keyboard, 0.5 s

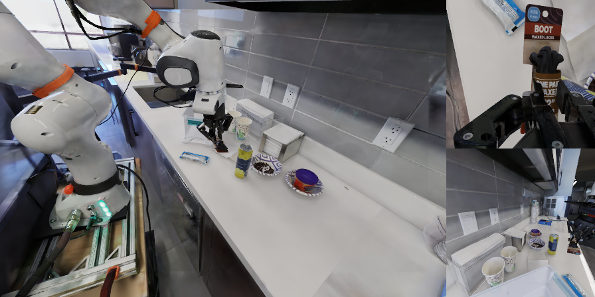R 10 351 572, 14 97 20, 85 -23 47, 20. Camera 523, 5 57 82, 100 -9 0

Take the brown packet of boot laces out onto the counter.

> d10 f33 s45 q5 x20
